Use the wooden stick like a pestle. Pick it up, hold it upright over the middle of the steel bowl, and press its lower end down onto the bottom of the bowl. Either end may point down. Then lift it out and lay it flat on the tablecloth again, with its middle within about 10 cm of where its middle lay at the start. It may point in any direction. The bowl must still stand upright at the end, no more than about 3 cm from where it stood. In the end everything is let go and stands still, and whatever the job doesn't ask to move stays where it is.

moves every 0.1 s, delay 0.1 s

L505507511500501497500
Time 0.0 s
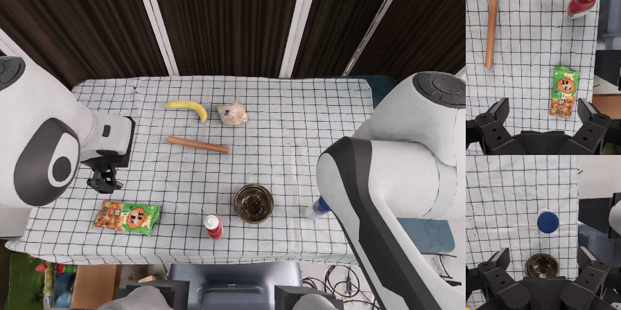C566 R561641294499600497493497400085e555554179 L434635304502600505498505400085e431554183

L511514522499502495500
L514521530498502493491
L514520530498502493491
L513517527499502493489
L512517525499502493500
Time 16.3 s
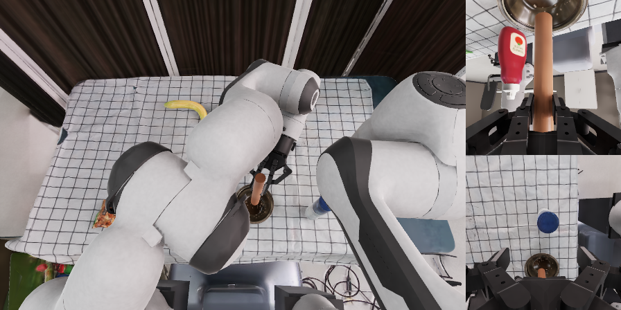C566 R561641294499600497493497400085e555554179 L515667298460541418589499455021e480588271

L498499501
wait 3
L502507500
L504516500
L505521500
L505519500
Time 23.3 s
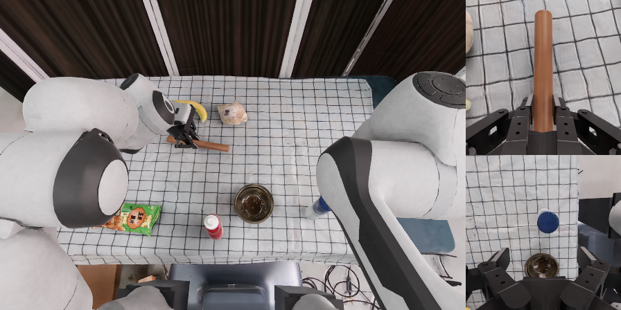C566 R561641294499600497493497400085e555554179 L464707355541591490480499402021e439569275

L500508502
L500507502
L499503502
L500502501
hold
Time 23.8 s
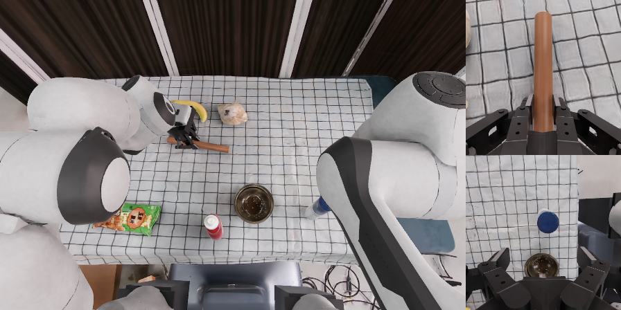C566 R561641294499600497493497400085e555554179 L464709355541591491480499402022e439570276

hold
hold
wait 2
L499501500500500500538
L499500500500500500538
L499500500500500500538
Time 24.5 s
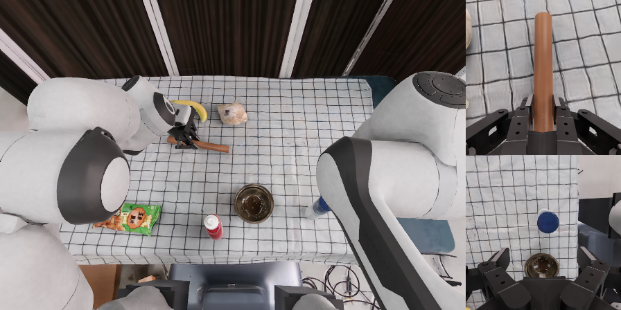C566 R561641294499600497493497400085e555554179 L464709355541591491480499402026e439570276

L500498500500500500530
L500492500500500500521
L499487500500500500512
L496473500
L493463498
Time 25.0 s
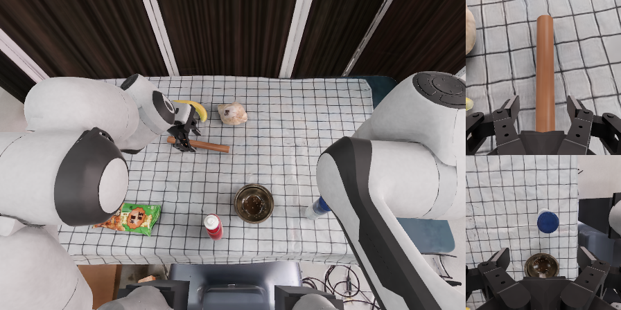C566 R561641294499600497493497400085e555554179 L464706356542591492480500402060e438569274

L492453498
L492451498
L493457498
L493462498
L496480498
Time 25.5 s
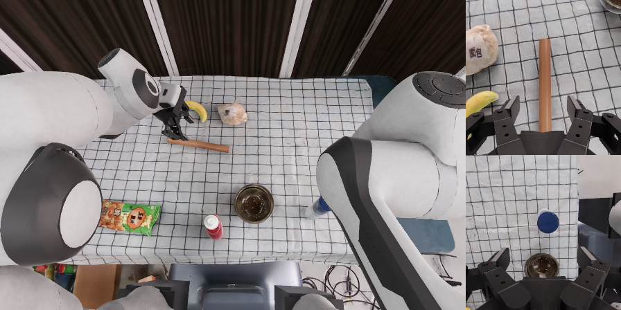C566 R561641294499600497493497400085e555554179 L461684357542590492480500402060e436560264

L498494498
L499503498
hold
L500498500
L500498499
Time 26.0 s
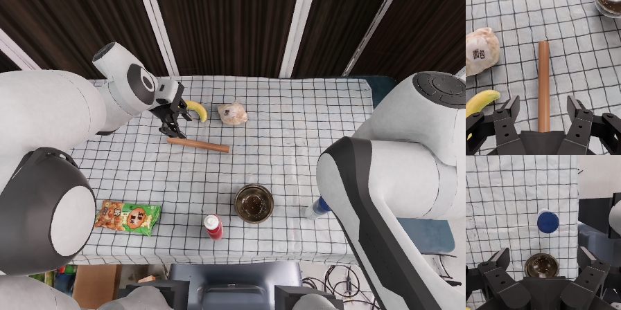C566 R561641294499600497493497400085e555554179 L460681357542591491480500402060e436559262

hold
hold
hold
hold
hold
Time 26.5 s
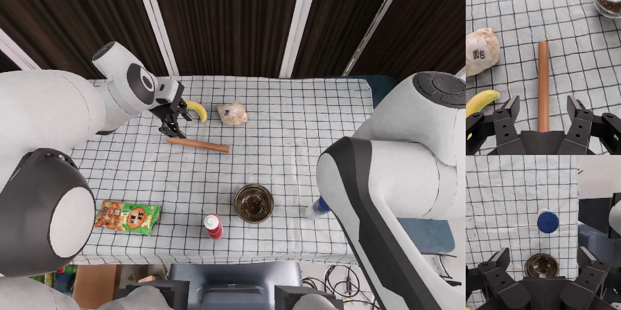C566 R561641294499600497493497400085e555554179 L460681356541591491480499402060e436559262

hold
hold
hold
hold
hold
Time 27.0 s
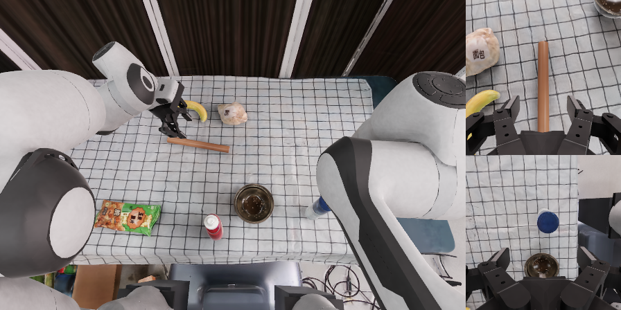C566 R561641294499600497493497400085e555554179 L460681356541591491480499402060e436559262

hold
hold
hold
hold
hold
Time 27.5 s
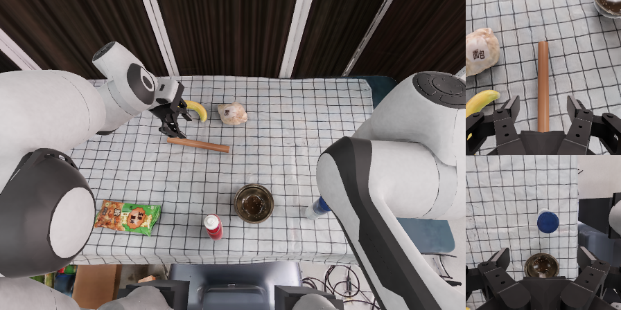C566 R561641294499600497493497400085e555554179 L460681356541591491480499402060e436559262

done
